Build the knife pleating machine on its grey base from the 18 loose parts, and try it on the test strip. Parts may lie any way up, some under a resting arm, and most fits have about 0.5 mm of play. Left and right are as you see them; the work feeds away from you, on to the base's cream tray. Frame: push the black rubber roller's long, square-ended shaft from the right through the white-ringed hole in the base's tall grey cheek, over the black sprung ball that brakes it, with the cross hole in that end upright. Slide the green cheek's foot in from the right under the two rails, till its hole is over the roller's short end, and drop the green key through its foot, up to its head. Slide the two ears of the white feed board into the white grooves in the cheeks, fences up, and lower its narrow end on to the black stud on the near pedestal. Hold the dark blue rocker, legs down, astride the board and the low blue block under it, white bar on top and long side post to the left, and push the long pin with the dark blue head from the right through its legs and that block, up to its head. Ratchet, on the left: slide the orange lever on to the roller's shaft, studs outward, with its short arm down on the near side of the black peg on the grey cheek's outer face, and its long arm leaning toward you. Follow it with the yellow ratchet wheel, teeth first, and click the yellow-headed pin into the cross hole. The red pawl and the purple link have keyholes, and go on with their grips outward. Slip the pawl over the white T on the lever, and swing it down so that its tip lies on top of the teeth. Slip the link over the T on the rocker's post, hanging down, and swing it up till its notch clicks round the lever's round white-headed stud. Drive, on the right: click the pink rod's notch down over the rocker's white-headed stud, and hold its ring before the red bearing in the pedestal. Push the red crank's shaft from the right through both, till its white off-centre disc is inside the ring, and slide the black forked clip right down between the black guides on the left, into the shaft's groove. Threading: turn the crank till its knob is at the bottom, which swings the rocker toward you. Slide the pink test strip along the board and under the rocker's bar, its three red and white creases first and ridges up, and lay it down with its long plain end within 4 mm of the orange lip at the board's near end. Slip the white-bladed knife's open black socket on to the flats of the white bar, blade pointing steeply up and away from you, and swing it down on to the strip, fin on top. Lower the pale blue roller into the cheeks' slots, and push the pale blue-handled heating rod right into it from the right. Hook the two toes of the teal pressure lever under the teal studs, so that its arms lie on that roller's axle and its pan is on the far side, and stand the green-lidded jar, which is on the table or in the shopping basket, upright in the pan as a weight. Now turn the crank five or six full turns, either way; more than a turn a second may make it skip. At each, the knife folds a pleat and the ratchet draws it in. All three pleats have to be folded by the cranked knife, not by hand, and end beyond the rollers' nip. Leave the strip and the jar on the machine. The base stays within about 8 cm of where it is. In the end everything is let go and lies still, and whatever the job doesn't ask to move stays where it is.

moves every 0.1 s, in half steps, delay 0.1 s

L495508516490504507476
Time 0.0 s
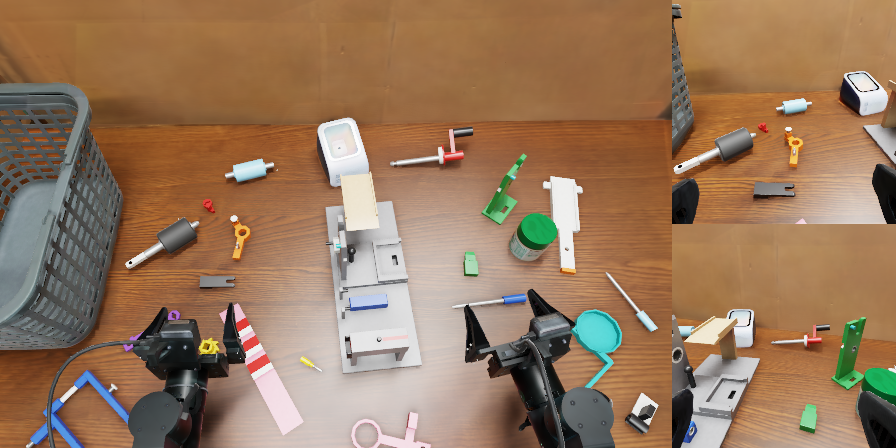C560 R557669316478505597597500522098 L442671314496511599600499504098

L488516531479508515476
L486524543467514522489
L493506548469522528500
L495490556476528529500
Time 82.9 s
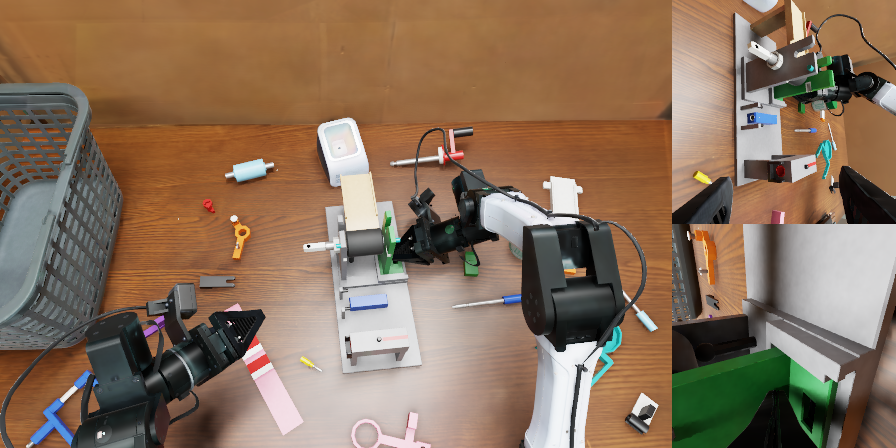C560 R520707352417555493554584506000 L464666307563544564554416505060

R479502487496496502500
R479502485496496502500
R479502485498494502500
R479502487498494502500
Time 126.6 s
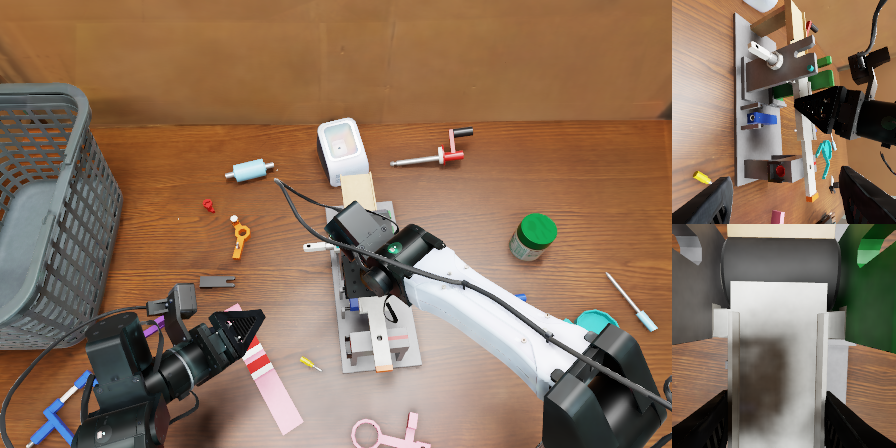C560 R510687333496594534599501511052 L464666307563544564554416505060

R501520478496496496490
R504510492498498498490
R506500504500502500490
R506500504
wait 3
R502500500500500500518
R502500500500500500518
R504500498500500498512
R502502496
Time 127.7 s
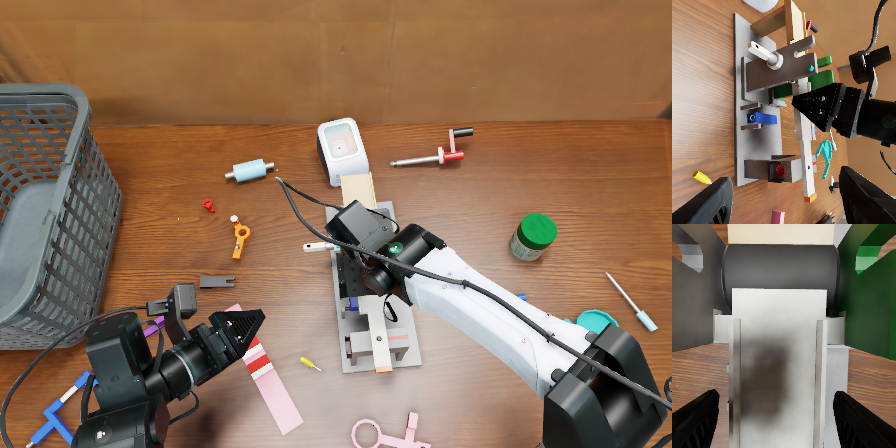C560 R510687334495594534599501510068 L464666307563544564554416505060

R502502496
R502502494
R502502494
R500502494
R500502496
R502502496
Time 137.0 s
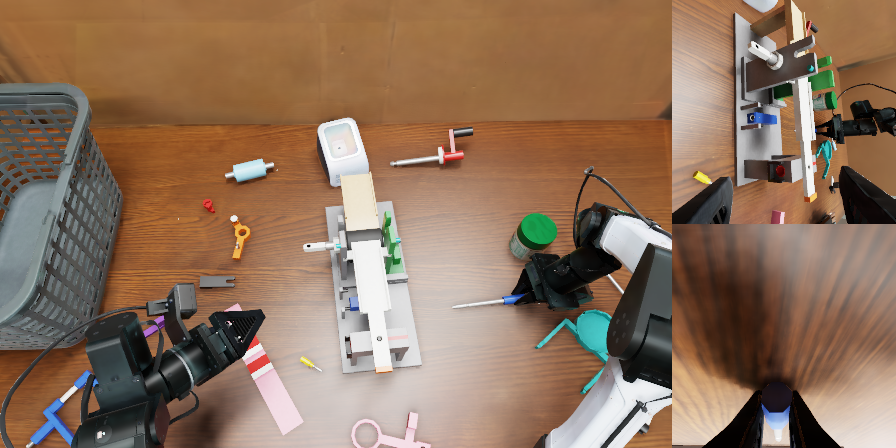C560 R581715332458590494512499401015 L464666307563544564554416505060

hold
hold
R500500500500500500506
hold
hold
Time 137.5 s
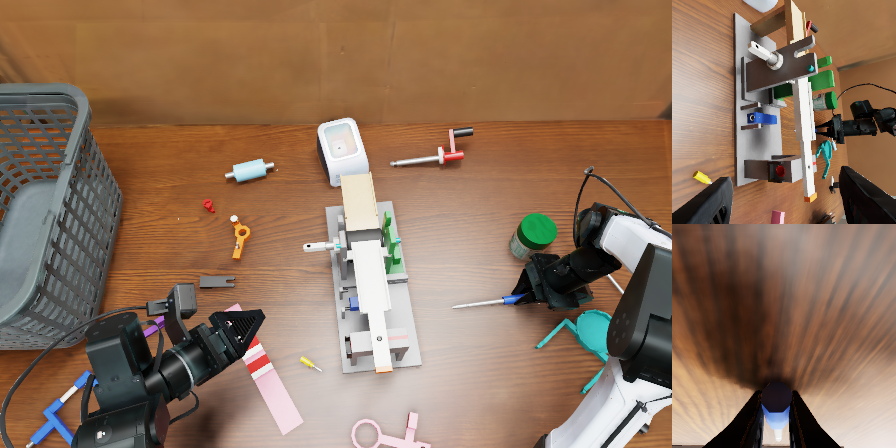C560 R581715332458590494512499401015 L464666307563544564554416505060

hold
R500470500500500498490
R500442498
R474422509502500500490
R454406537512502497490
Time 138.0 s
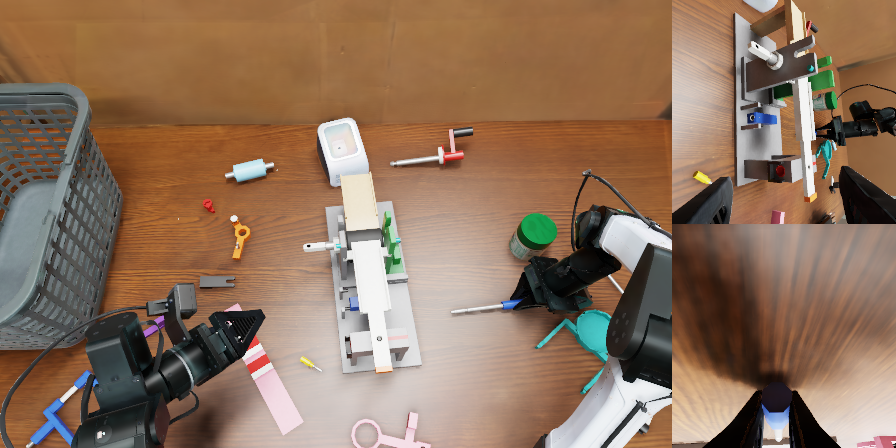C560 R579712328456589488512493401015 L464666307563544564554416505060

R434432546516504499490
R432464540514506501490
R443488527510508503490
R454500508504508504490
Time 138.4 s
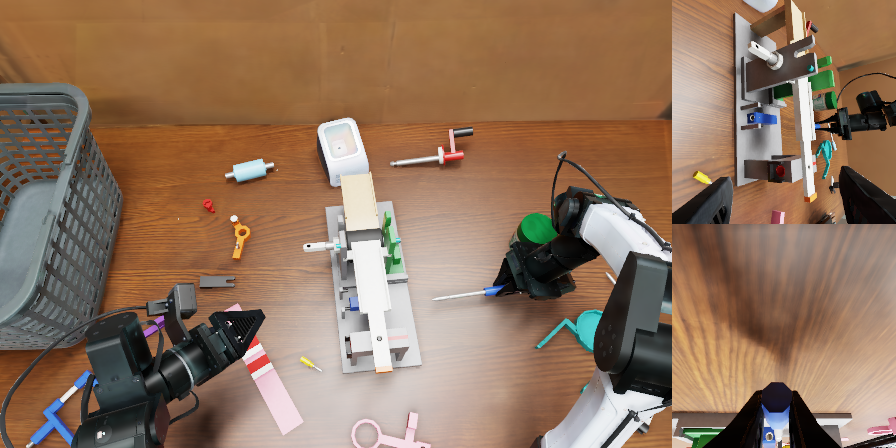C560 R567708334456589492514498401015 L464666307563544564554416505060

R464502504502508504490
R470500504502506502490
R474498503504506502490
R480496503
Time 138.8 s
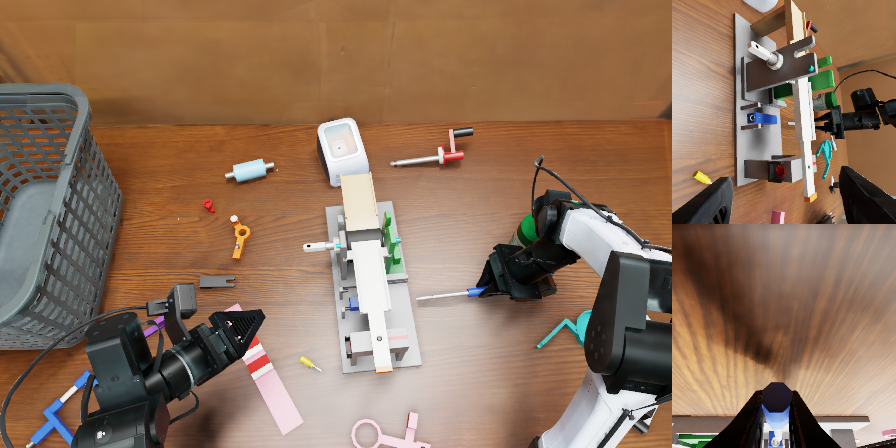C560 R562711334455589493512498401015 L464666307563544564554416505060

R484492501
R484488505
R484488503
R482486505
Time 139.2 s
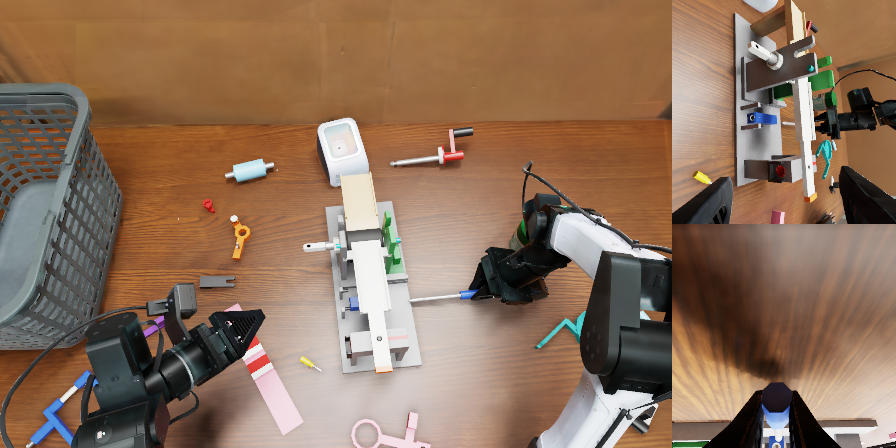C560 R559713333454589493511497401015 L464666307563544564554416505060

R484484505
R490482507
R496480506506502500490
R500480506506502500490
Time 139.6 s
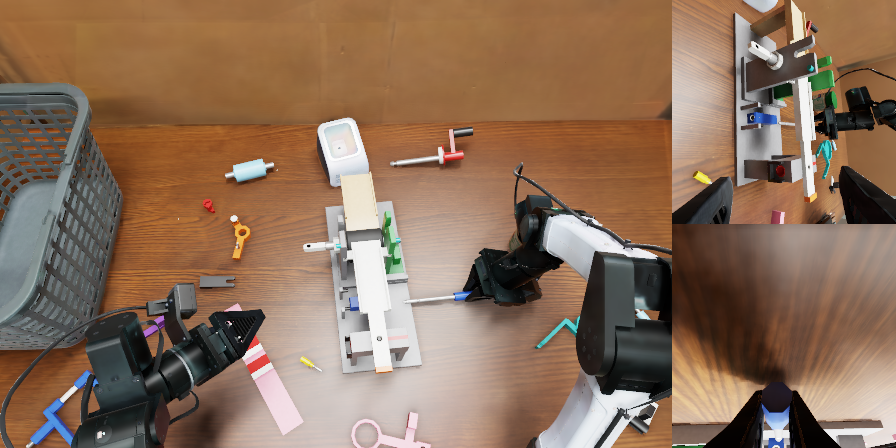C560 R557713333454589492510496401015 L464666307563544564554416505060

R500478508508500500490
R500478508508500500490
R500478508508500500490
R500482506506500500490
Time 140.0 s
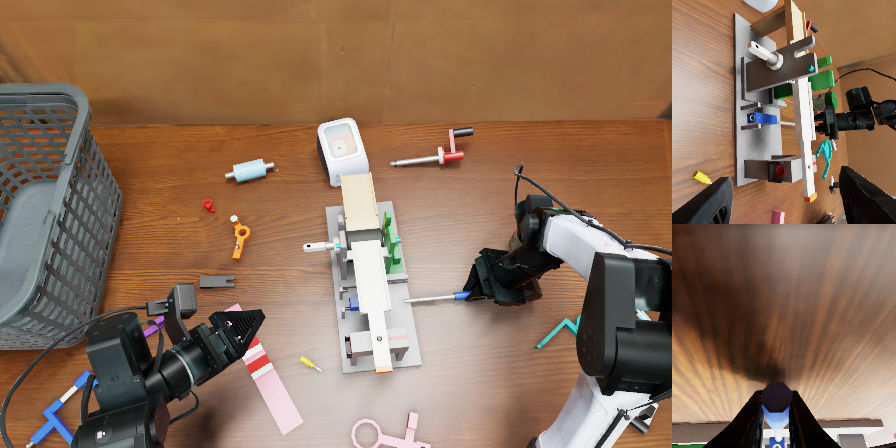C560 R557712333455589493510498401015 L464666307563544564554416505060

R500488504
R500496502
hold
hold
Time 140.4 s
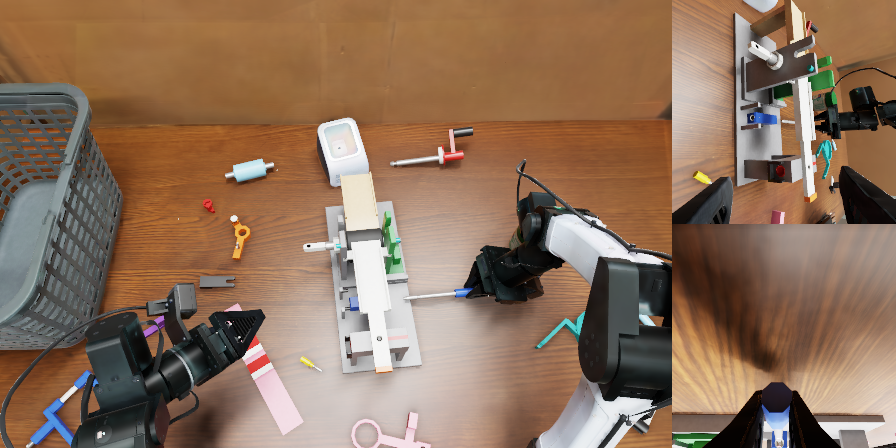C560 R557711334455589495510499401015 L464666307563544564554416505060

L473510489490490495480
L447520481479478491480
L429520478479472489491
L427508480485474491500
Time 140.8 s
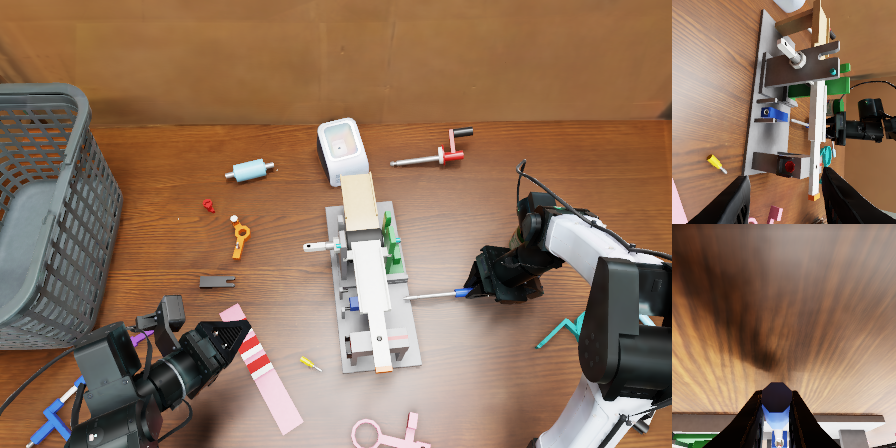C560 R557711334455589495510499401015 L457672303557551564546415527040

L427502482490476493500
L425502484492478494500
L423506484492480496500
L421508482490480499500
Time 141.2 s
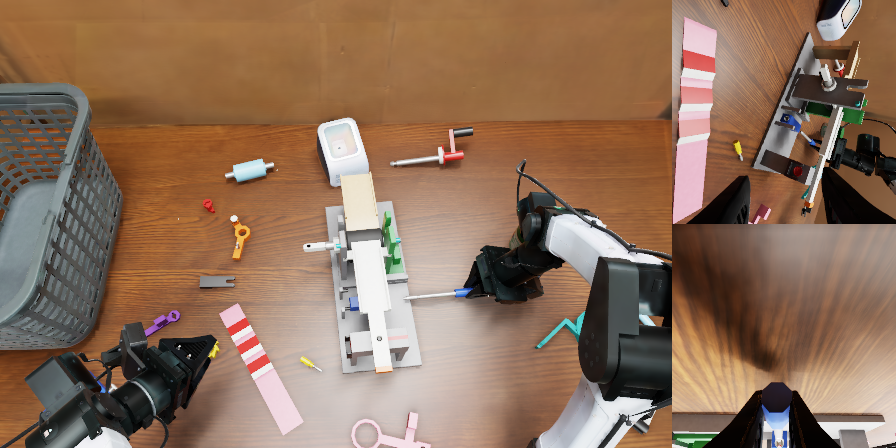C560 R557711334455589495510499401015 L444676299550556566529417548040

L419512480488478501500
L417518476484478503500
L418522472478476499500
L418524468474474497500
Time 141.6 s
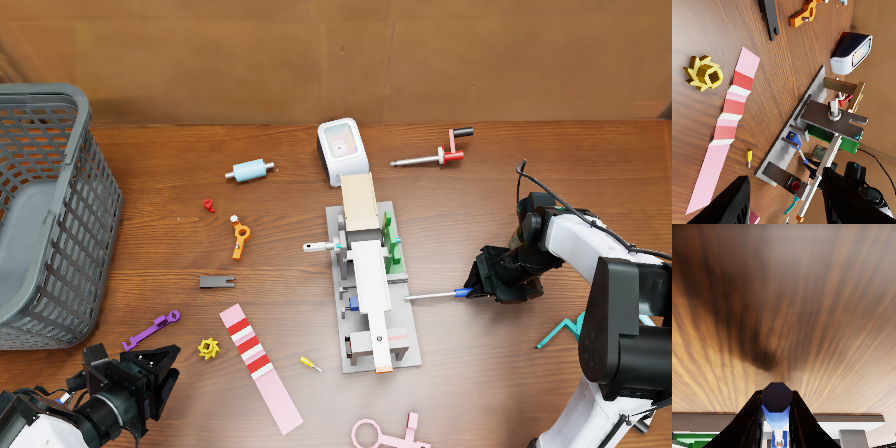C560 R557711334455589495510499401015 L431679295543560568514421560040

L418526466472472494500
L420528466470472492500
L418528464467470488500
L418528464465466486500
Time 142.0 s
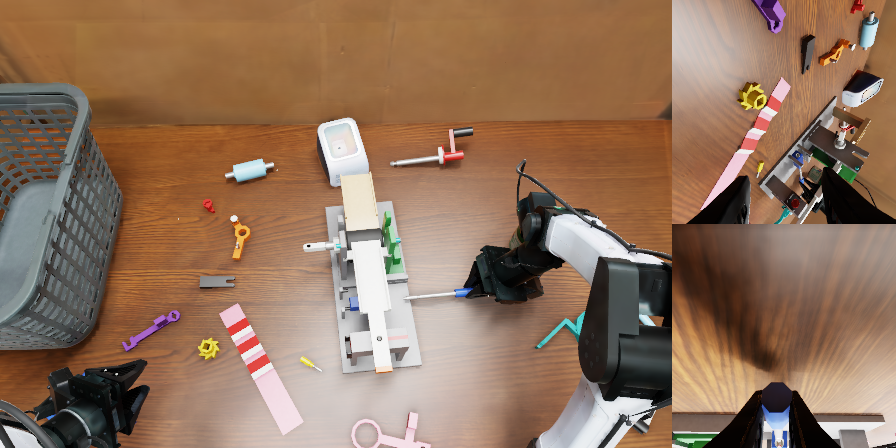C560 R557711334455589495510499401015 L419683290536567565499430572040

L416530464465464486500
L418530462463462484500
L418530462463460482500
L416528460463460482500
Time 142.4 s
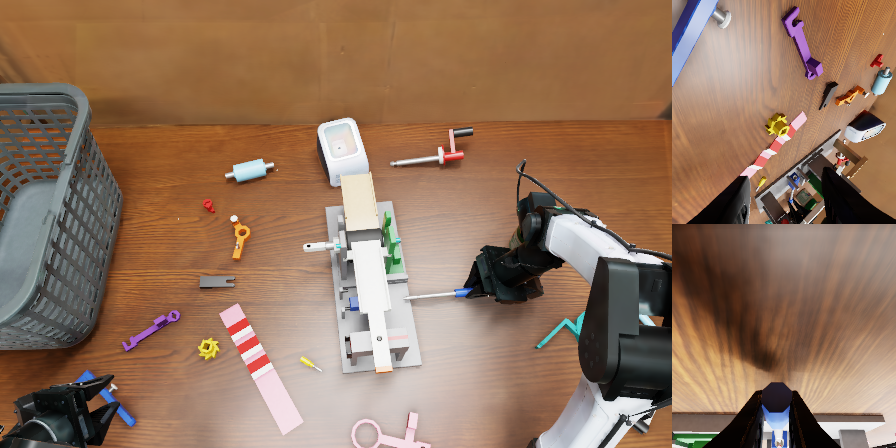C560 R557711334455589495510499401015 L406688286530574560481444580040

L416528460463460480500
L416530458463458480500
L418532458463458480500
L418532458463458482500
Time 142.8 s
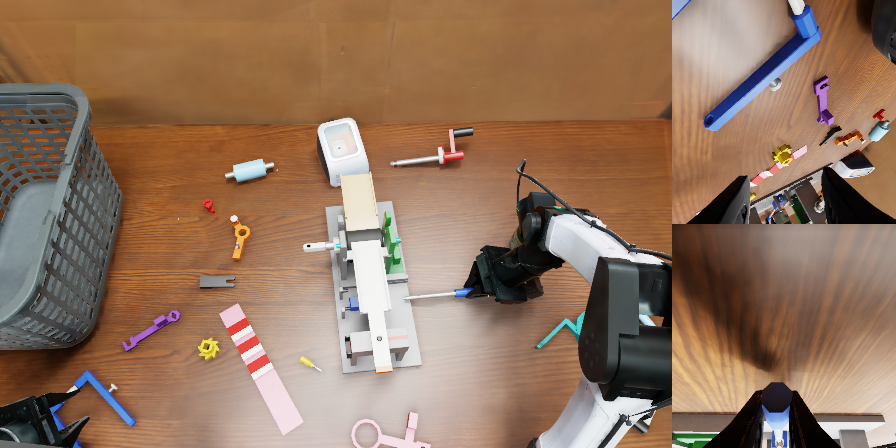C560 R557711334455589495510499401015 L392692281527581552461460583040

L418530458463458482500
L418530456463456482500
L422528458465458482500
L432526462467462484500
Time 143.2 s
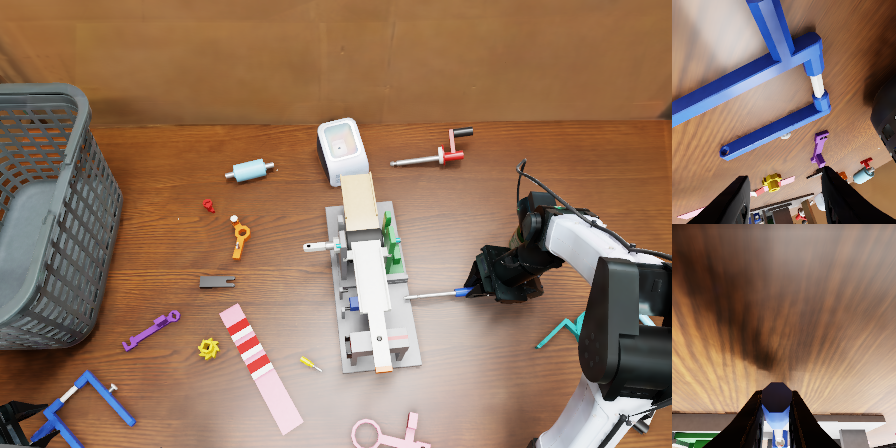C560 R557711334455589495510500401015 L380697276525587543443477579040

L442524465471468486500
L463516474477476491500
L471514476481480491500
L473512477483482491500
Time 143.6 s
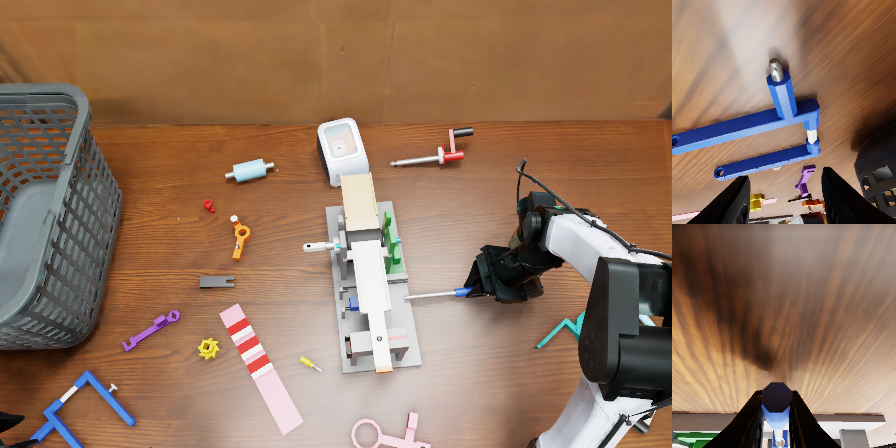C560 R557711334455589495510500401015 L372699273524590537433487573040

L471512478483482491500
L477512479486484493500
L481510481486486493500
L481510481488486493500
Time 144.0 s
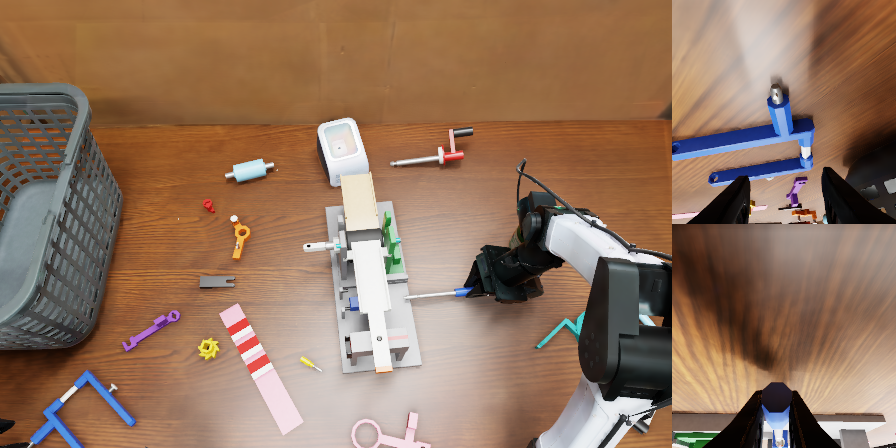C560 R557711334455589495510500401015 L368700272524591534428492569040

L481512481488488493500
L481512481488488493500
L487510483490490495500
L491506486490492497500
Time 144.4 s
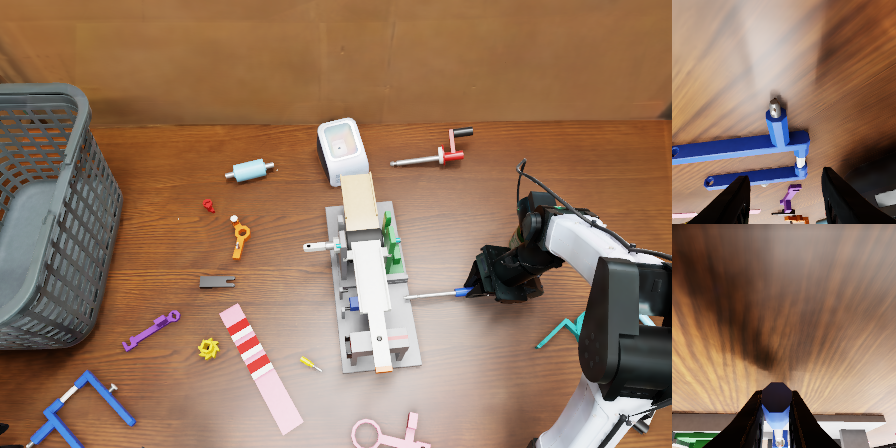C560 R557711334455589495510500401015 L366701271524591533426496567040

L495506486492494496500
L495504488494496496500
L495504490494496496500
L495506490494496496500
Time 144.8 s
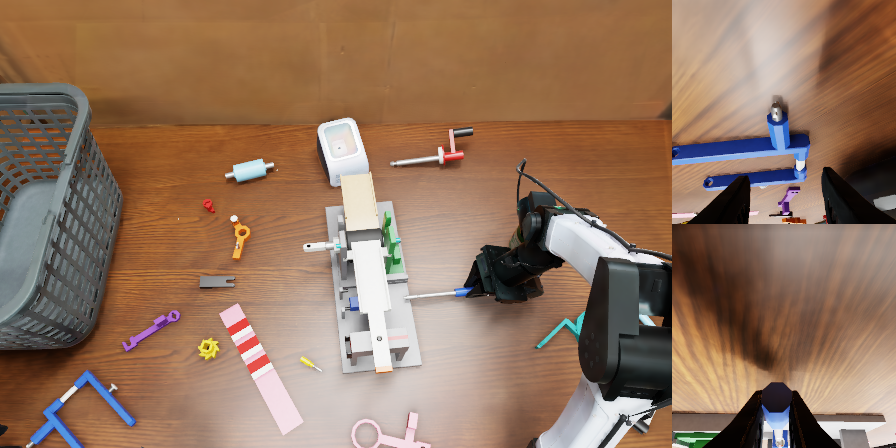C560 R557711334455589495510500401015 L366701270525592532425497566040

L497506490496496498500
L498504492
L498500496
hold
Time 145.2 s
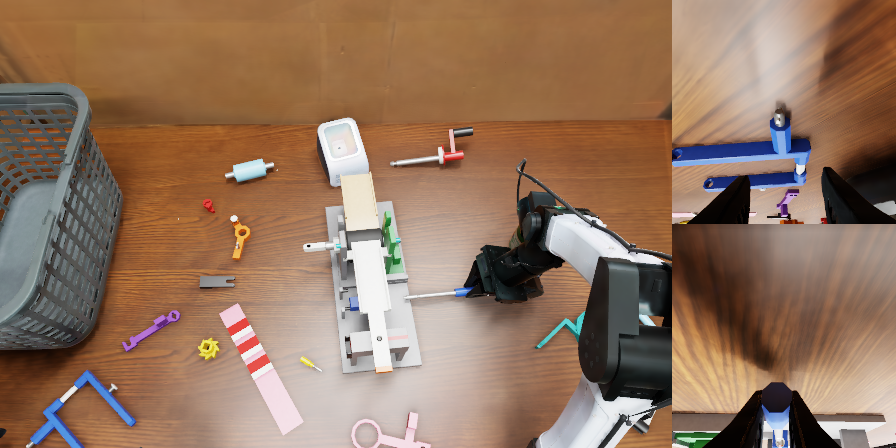C560 R557711334455589495510500401015 L365702269525592531424499565040

hold
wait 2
L509520512
L513536519498502500500
L521542519
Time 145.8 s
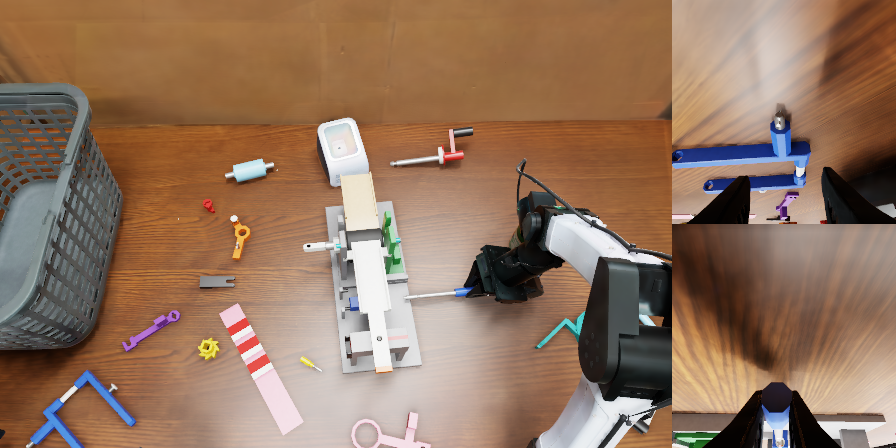C560 R557711334455589495510500401015 L364703269522593530423497564040

L533544520498502492500
L531542518500502492500
L529538516500502494500
L527530513
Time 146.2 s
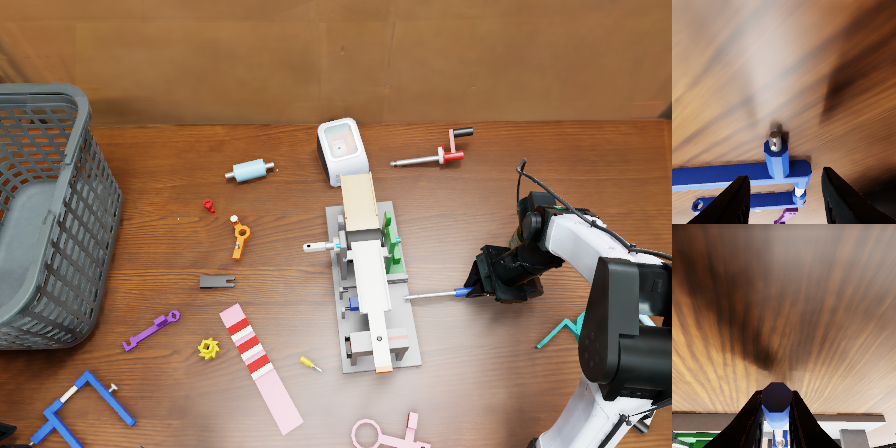C560 R557711334455589495510500401015 L366709271523593530423499564040

L525526513
L523524513
L523526513
L525526513500502494500
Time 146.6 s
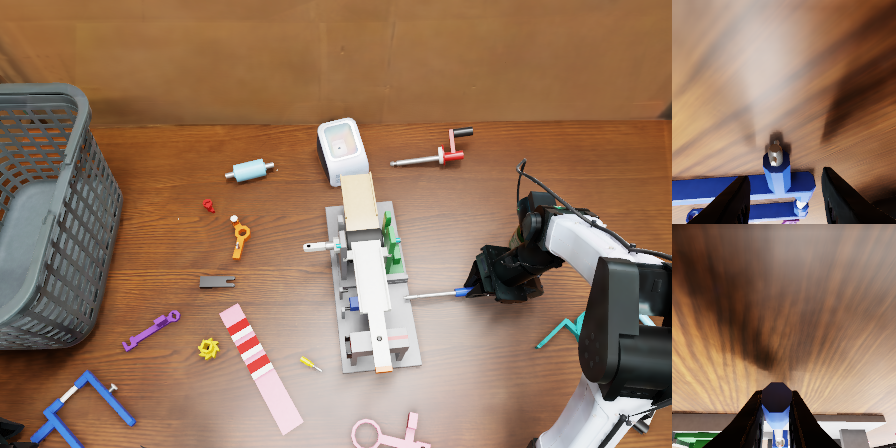C560 R557711334455589495510500401015 L367711272523593529423499564040

L525528513500502494500
L525522511
L523516509
L520512507
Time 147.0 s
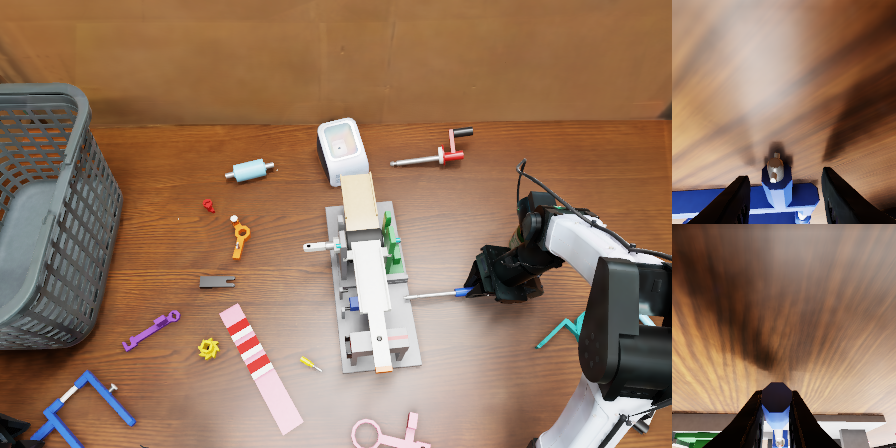C560 R557711334455589495510500401015 L368713273524593529423500564040

L518510507
L518510507
L518510507
L514508507
L508504504
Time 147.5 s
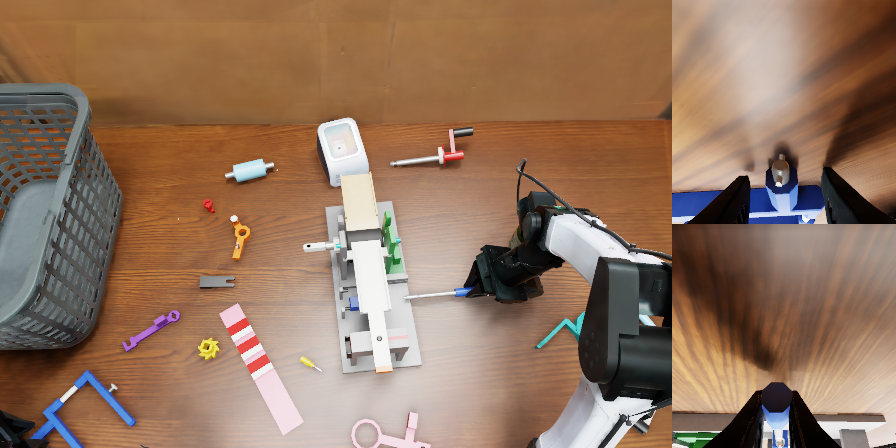C560 R557711334455589495510500401015 L369714273525592529424501565040

L504502502
hold
hold
hold
L502500502502500500471
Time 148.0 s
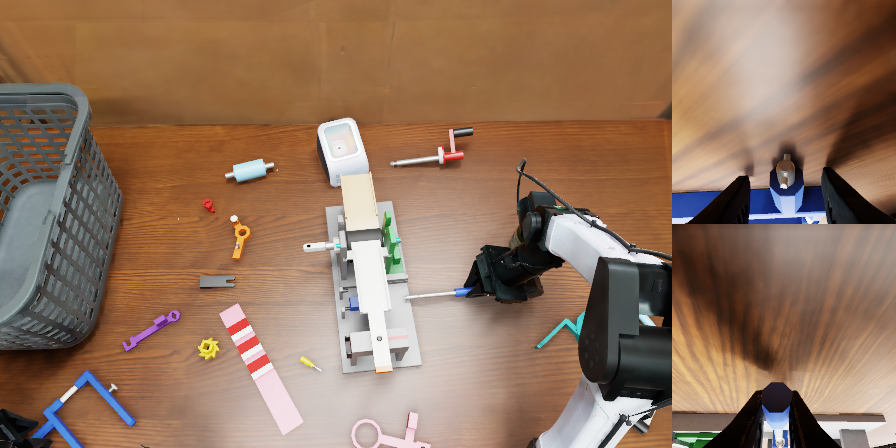C560 R557711334455589495510500401015 L370715274526592529424501565040

L502500502502500500471
L502500500500500500486
L502500498500500500495
L502500498500500500495
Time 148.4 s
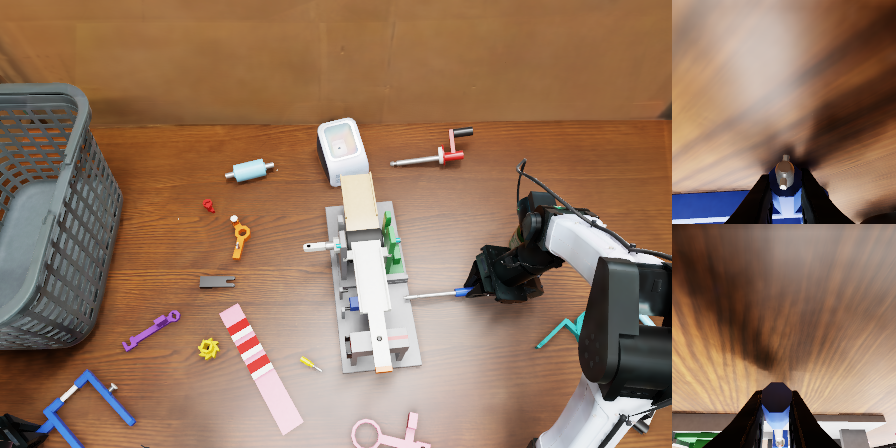C560 R557711334455589495510500401015 L369715274525592530424500565016

L502500498500500500495
L502500498500500500505
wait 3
L502482498500500500490
L504464498
L500448498
L490434501
L501404490497496514490
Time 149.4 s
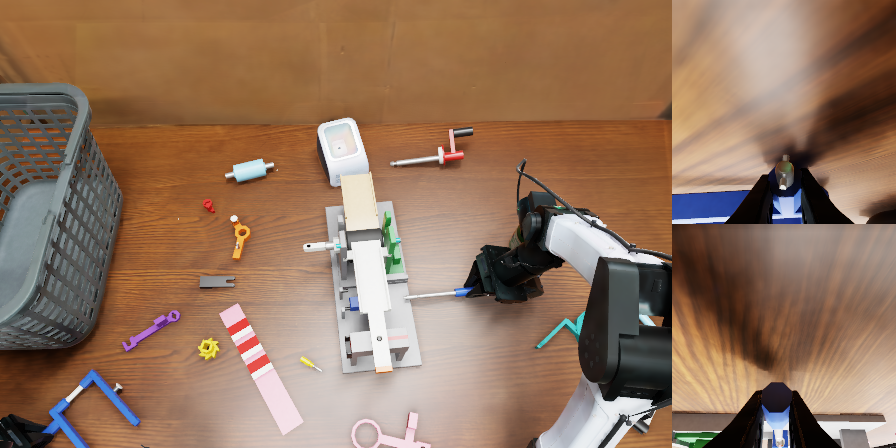C560 R557711334455589495510500401015 L374712273532590529424506565015

L515380481493494522490
L537370486489494527490
L560378495489496525490
L573394514489500527490
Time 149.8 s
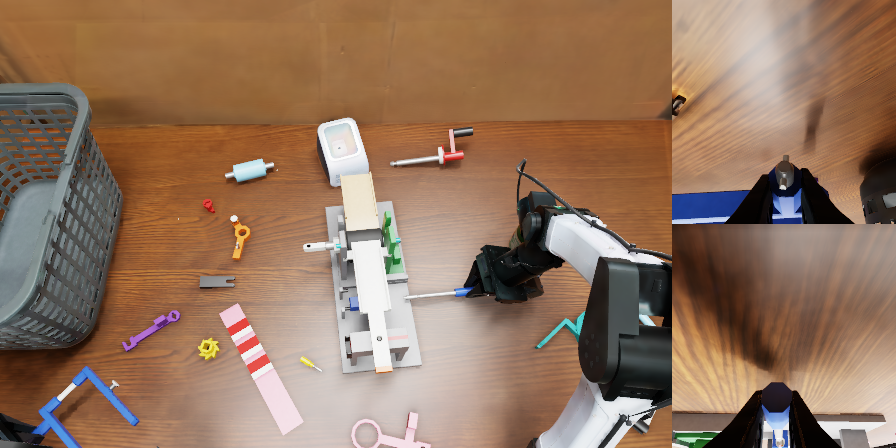C560 R557711334455589495510500401015 L381694272523594526423501563015

L576402532494504528490
L568418540498506530490
L560434543501506528490
L556444541501506526490
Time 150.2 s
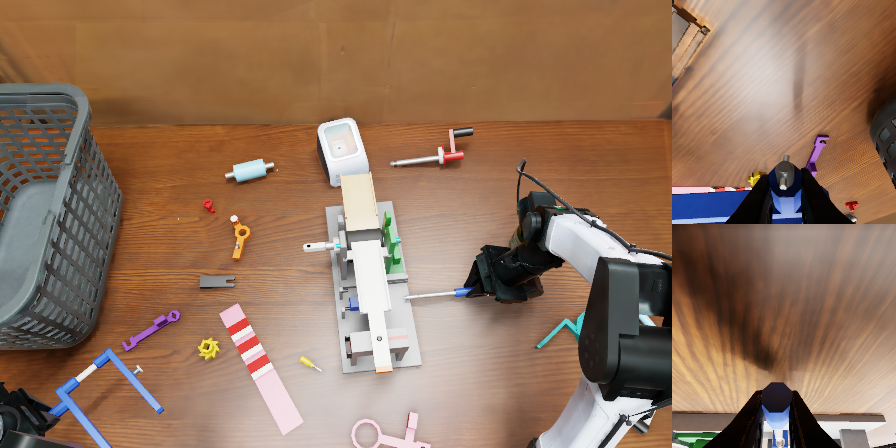C560 R557711334455589495510500401015 L393681279509597524428490569015

L554450545505508526490
L553454547509510526490
L550458543511510523490
L549462547513512525490
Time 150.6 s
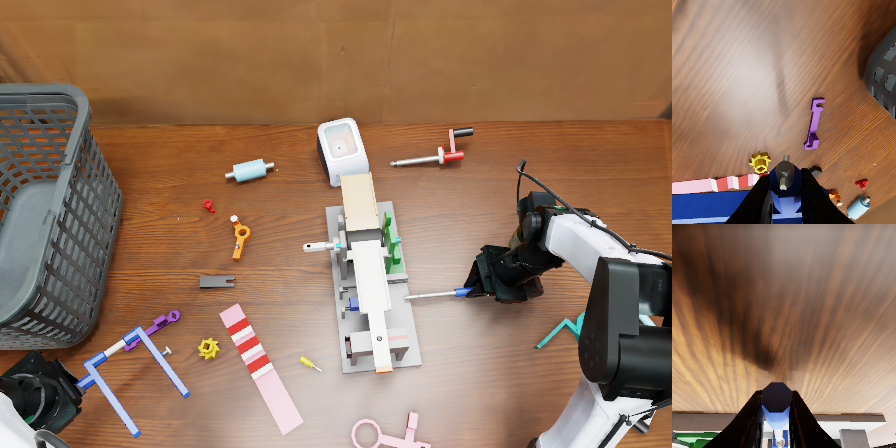C560 R557711334455589495510500401015 L404675288501596527437479575016

L551462551517512525490
L544466544517510521490
L546468542519510519490
L549468545521512519490
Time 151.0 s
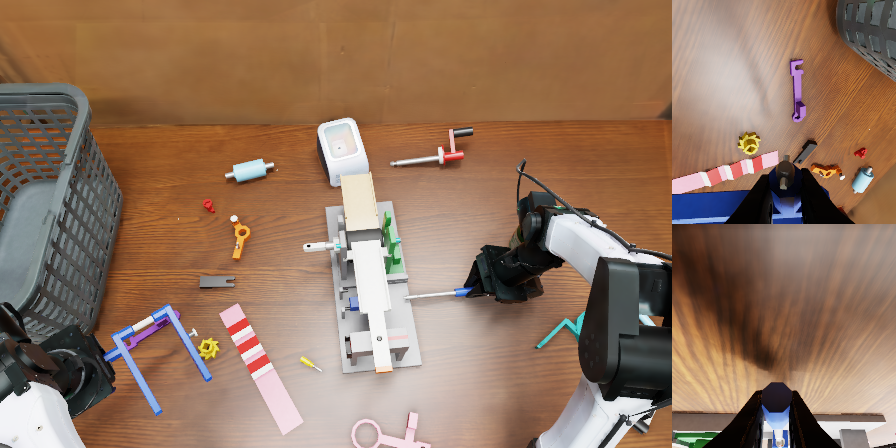C560 R557711334455589495510500401015 L412671297493593536450466579016

L544470538521510517490
L546470538523508515490
L550470541527510515490
L546470538525508513490
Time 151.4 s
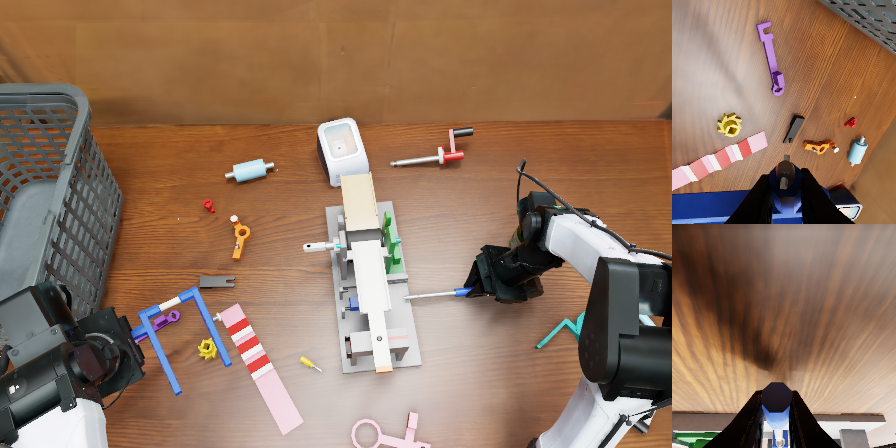C560 R557711334455589495510500401015 L422668305491587548463452580016

L548470533526508509490
L552470537528508508490
L550472531526508507490
L552472529528506504490
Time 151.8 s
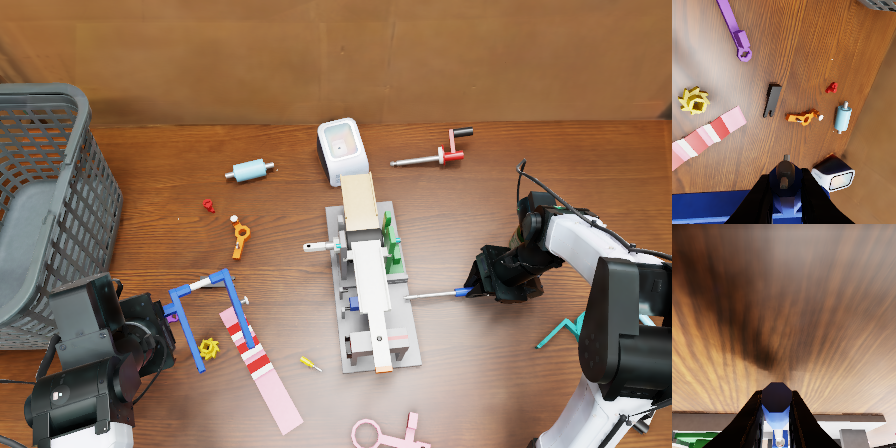C560 R557711334455589495510500401015 L433666312493579561473440576016

L554470531532506504490
L552470527530506502490
L551470525530504500490
L556470527532504498490
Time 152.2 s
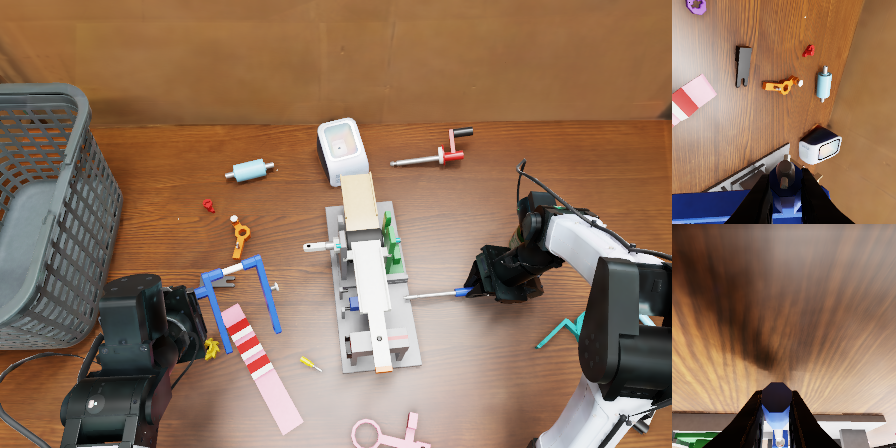C560 R557711334455589495510500401015 L444664318499569572481429568016

L551470523530504496490
L553470519530502496490
L559468521534502494490
L553470517532502494490
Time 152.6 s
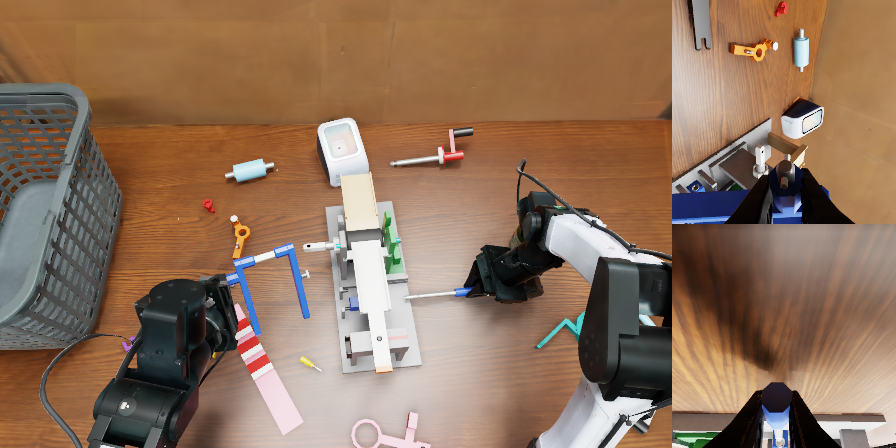C560 R557711334455589495510500401015 L457661323507556582485419556016

L551470513530500494490
L555466515532502494490
L553468515530502494490
L553470515528504499490
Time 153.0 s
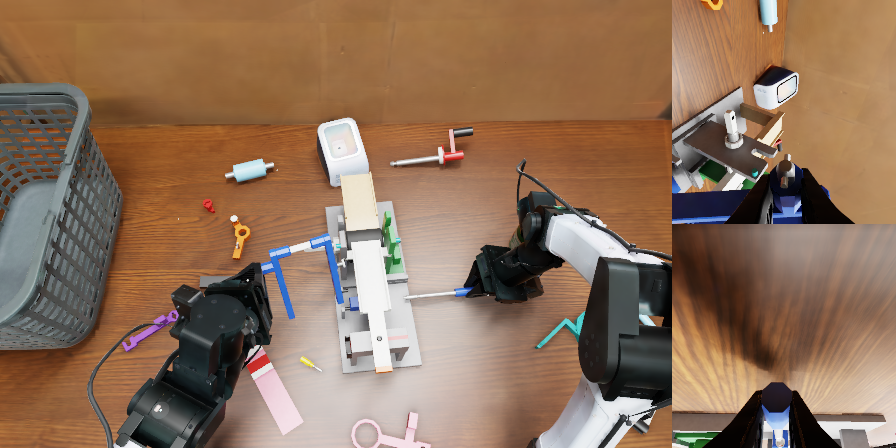C560 R557711334455589495510500401015 L469657325516540590484411542016

L557470515528506502490
L555468513528506504490
L555466515527508511490
L551460517527510515490
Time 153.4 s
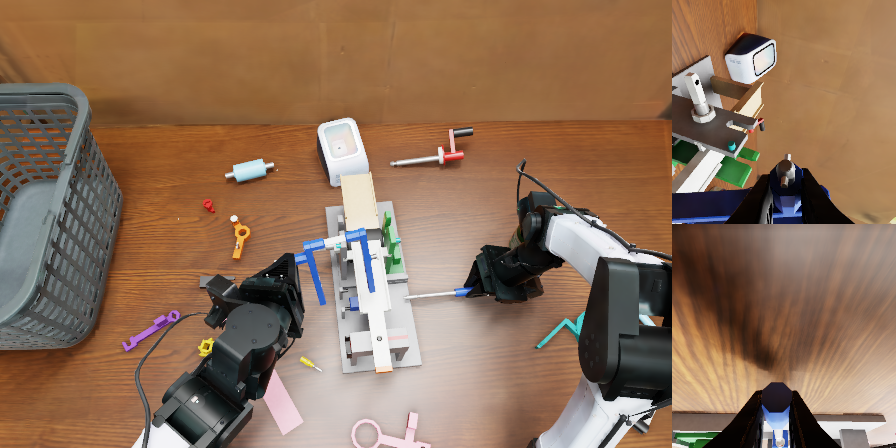C560 R557711334455589495510500401015 L481656328523527593486406531016

L547462518525510517490
L531466512519506515490
L527472511517506513490
L525472513519506511490
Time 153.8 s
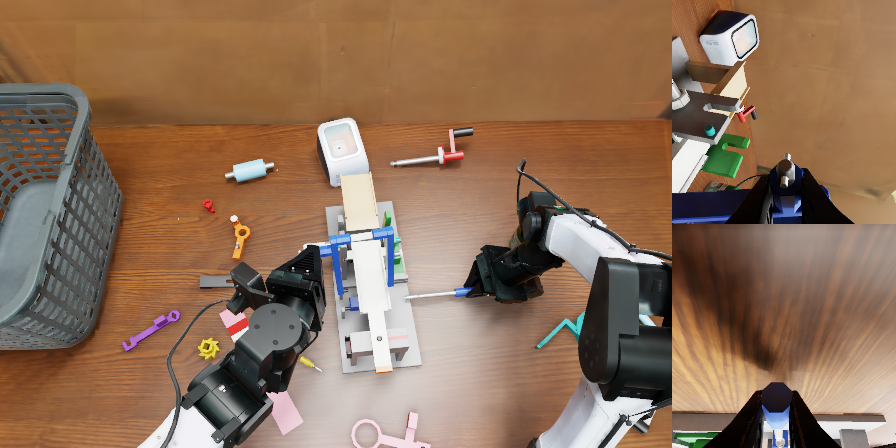C560 R557711334455589495510500401015 L489654330527521594494403524016

L527474513519508509490
L521480509515506509490
L512492503508504508490
L506496500506502506490
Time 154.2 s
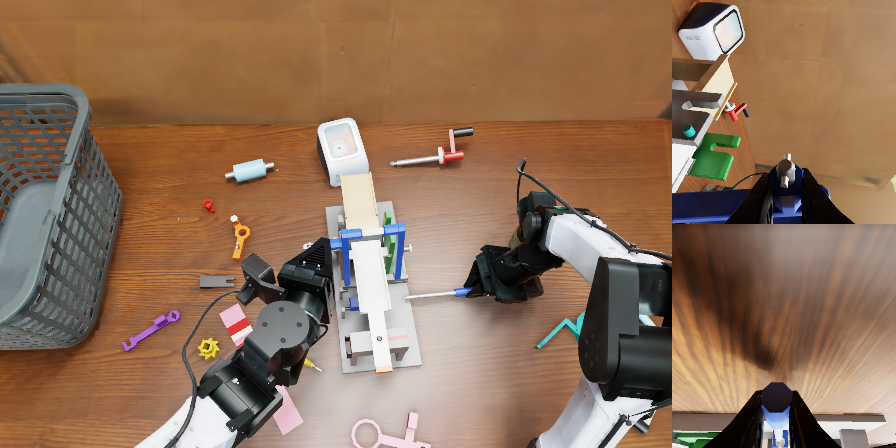C560 R557711334455589495510500401015 L492654332529517594497402518016

L504498500506502504490
L504498500506502502490
L502498500506502502490
L502496500
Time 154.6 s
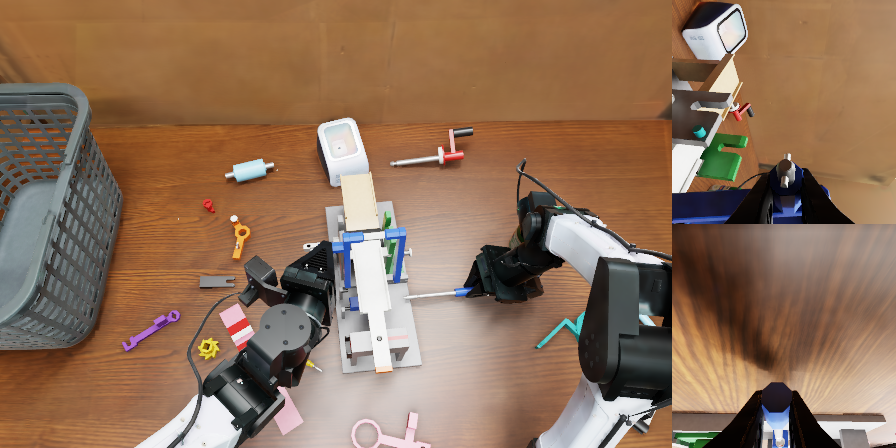C560 R557711334455589495510500401015 L492657332529517594498402518016

L502488500
L502484500
L502480500
L502480502
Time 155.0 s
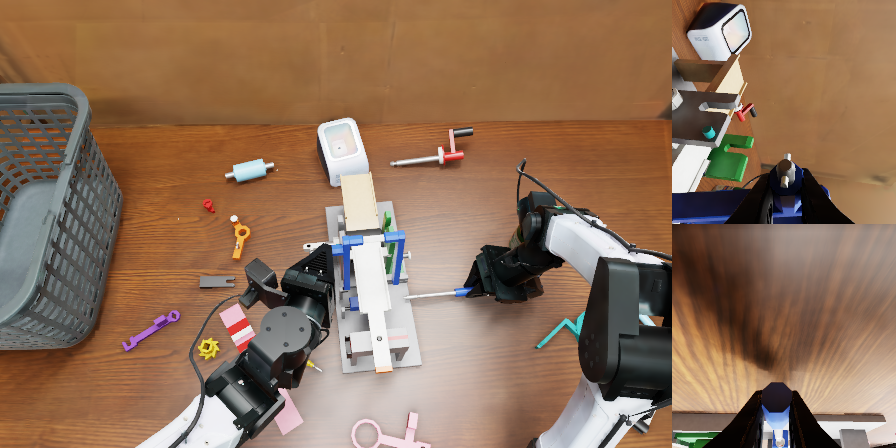C560 R557711334455589495510500401015 L492658332529517594499402518016

L502480502506502500490
L502480502506502500490
L502482502
L502482502
L502484500
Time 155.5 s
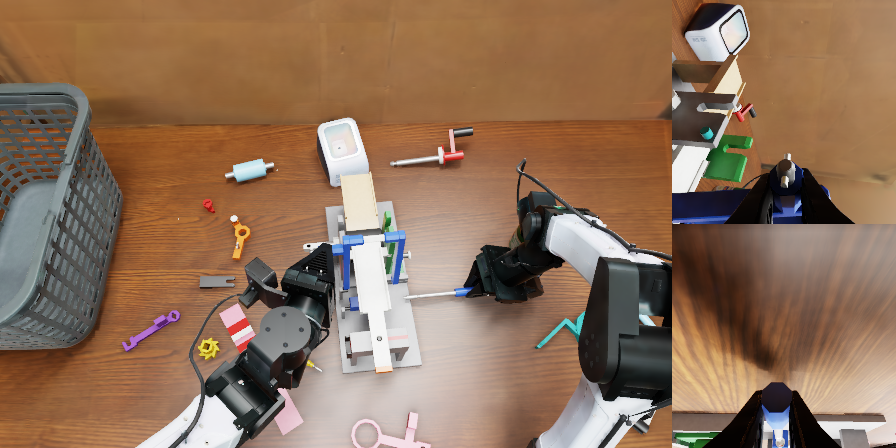C560 R557711334455589495510500401015 L492657332529516594500401517016

L502484500
L502484500
L502484500
L502484500
L502486502
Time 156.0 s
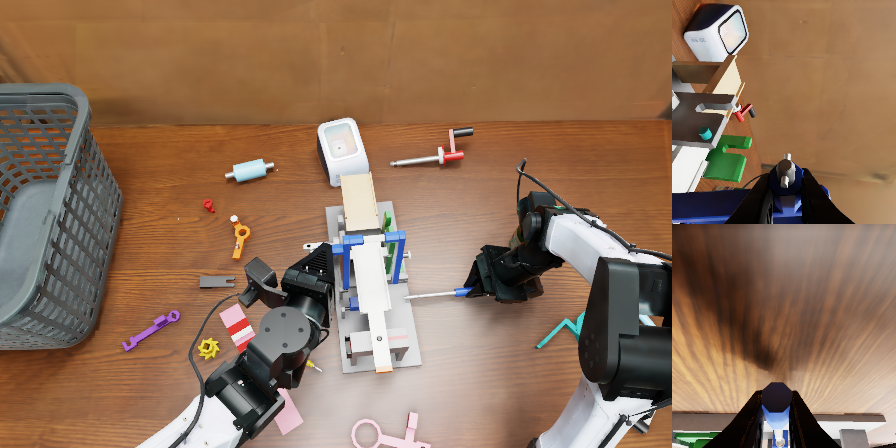C560 R557711334455589495510500401015 L492657332529516594500401516016

L502490502
L502492502
hold
hold
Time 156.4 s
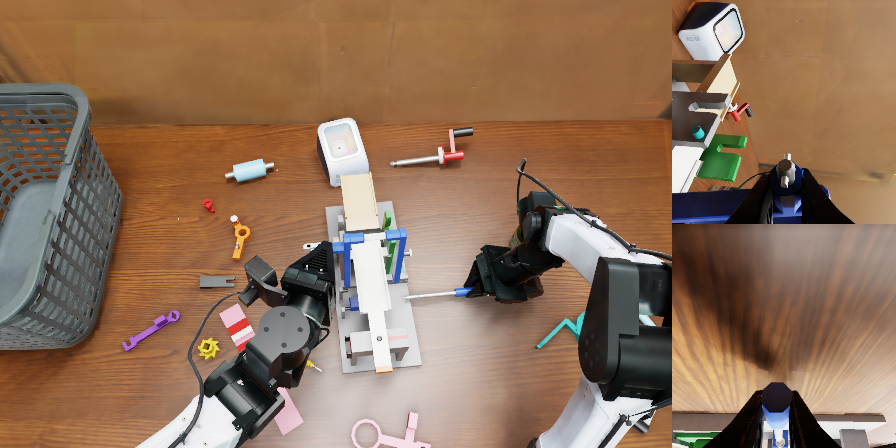C560 R557711334455589495510500401015 L492656332530515594499401516016

hold
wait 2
L500518500
L500532498502500500490
L496556498500500500490
